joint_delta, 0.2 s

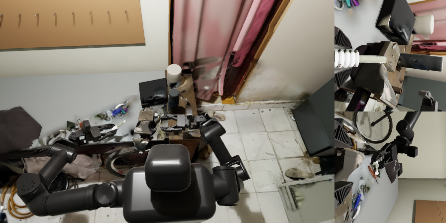R joints -13 -28 16 -122 -26 33 59, 390 18 199, 7 99 -13, 100 -8 -2, 54. L joints 78 84 52 -103 64 -12 -47, 403 316 129, 41 -83 -38, -88 -46 5, 29. Camera -81 7 1175, 49 -2 -87, -5 -100 0

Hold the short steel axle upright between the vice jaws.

R490512515508500496504501 L505496489487509474498471
